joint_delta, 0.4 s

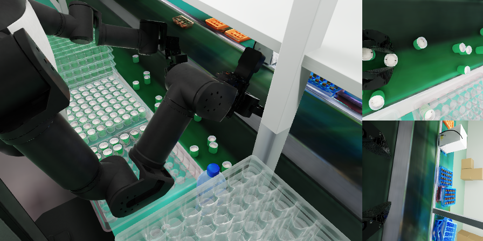R joints -21 -7 1 -122 -2 83 11, 594 -228 219, 80 11 -59, 15 -99 1, 92. L joints -55 18 -52 -35 -13 -11 -76, 529 117 23, -13 -48 -87, -97 26 0, 30. Camera 51 -633 756, 39 62 -68, 84 -54 -1

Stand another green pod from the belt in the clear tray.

L501502503494501501498489
